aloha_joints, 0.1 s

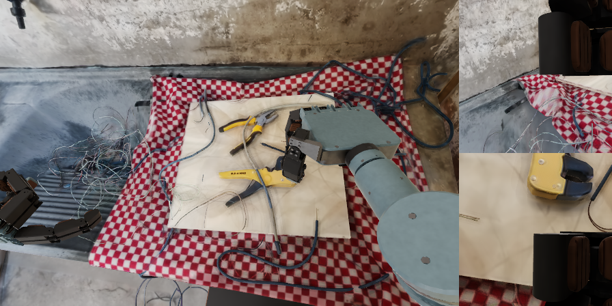R joints 4 112 -40 -65 30 53 126, 476 -42 170, -39 19 -90, -90 14 42, 77, tips -76 -63 116, -94 -151 119, -71 -164 115, -14 -82 62, 5 -92 53. L joints -93 -51 -126 80 -104 -131 -16, 361 428 205, 93 2 -35, 2 -100 -2, 147, tips -81 47 121, -118 210 87, -92 222 82, -12 82 61, 8 92 53. Camera 292 -9 604, 39 21 -90, 16 -97 -16
[-1.624, -0.887, -2.203, 1.392, -1.812, -2.285, -0.280, 1.00, -0.081, 0.047, 0.121, -0.118, 0.210, 0.087, -0.092, 0.222, 0.082, -0.012, 0.082, 0.061, 0.008, 0.092, 0.053, 0.065, 1.956, -0.704, -1.142, 0.526, 0.923, 2.197, 0.53, -0.076, -0.063, 0.116, -0.094, -0.151, 0.119, -0.071, -0.164, 0.115, -0.014, -0.082, 0.062, 0.005, -0.092, 0.053]

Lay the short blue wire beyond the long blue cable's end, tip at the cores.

[-1.624, -0.887, -2.203, 1.392, -1.812, -2.285, -0.280, 1.00, -0.081, 0.047, 0.121, -0.118, 0.210, 0.087, -0.092, 0.222, 0.082, -0.012, 0.082, 0.061, 0.008, 0.092, 0.053, 0.031, 1.929, -0.653, -1.143, 0.486, 0.944, 2.152, 0.55, -0.076, -0.064, 0.116, -0.094, -0.151, 0.119, -0.071, -0.164, 0.115, -0.014, -0.082, 0.062, 0.005, -0.092, 0.053]
